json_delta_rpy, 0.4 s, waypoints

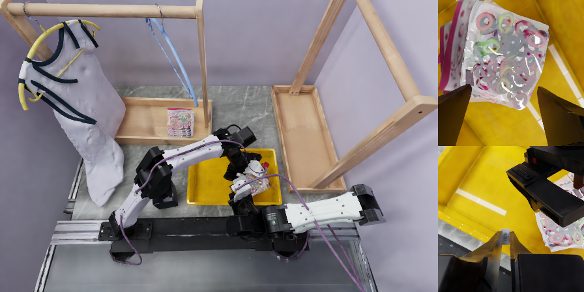R 102 -106 120, 79 39 -47, 45 -89 2, 10. L 206 -152 75, -31 -48 -82, -83 56 -1, 84. Camera -123 -39 936, 47 -2 -88, -1 -100 1

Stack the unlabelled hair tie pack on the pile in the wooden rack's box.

{"right": {"position": {"x": 0.6, "y": -0.1, "z": 0.5}, "rotation": {"roll": 0.3, "pitch": 0.1, "yaw": -0.1}, "grip": 0.00}, "left": {"position": {"x": 0.7, "y": 1.6, "z": -14.1}, "rotation": {"roll": 1.1, "pitch": 0.2, "yaw": 0.0}, "grip": 0.98}}
